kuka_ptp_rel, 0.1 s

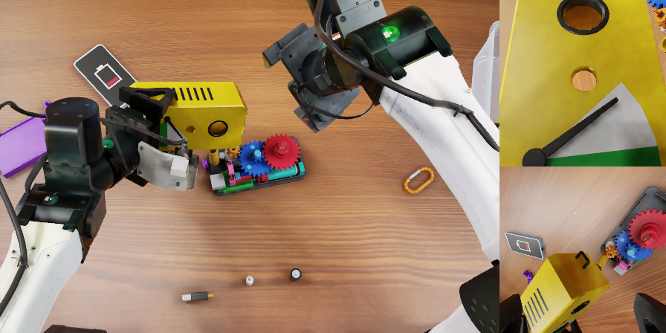R joints 26 101 97 -61 -13 77, 357 -29 223, 26 39 -88, -70 -56 -45, 71. L joints -7 68 34 -1 24 96, 337 141 163, 69 -50 -53, -53 15 -83, 80. Camera 19 35 906, 31 -2 -95, -1 -100 1

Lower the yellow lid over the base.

R: PTP_REL {A1 -0.54, A2 -2.33, A3 -3.42, A4 2.72, A5 -0.46, A6 -3.81}
R: GRIP(71.2)
L: PTP_REL {A1 0.28, A2 0.72, A3 2.15, A4 -4.00, A5 0.88, A6 -1.57}
L: GRIP(39.2)
